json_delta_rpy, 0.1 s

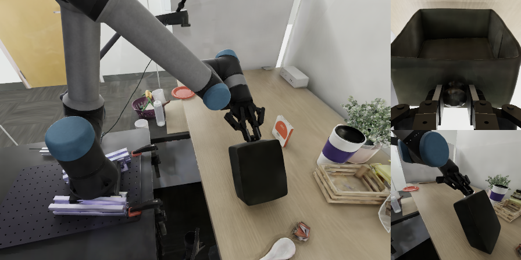R 510 -72 178, 3 -89 -46, 100 3 0, 22. Camera 253 -451 577, 16 73 -67, 98 -22 0

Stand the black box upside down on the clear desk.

{"arm": {"position": {"x": -0.2, "y": 2.4, "z": -1.7}, "grip": 0.00}}
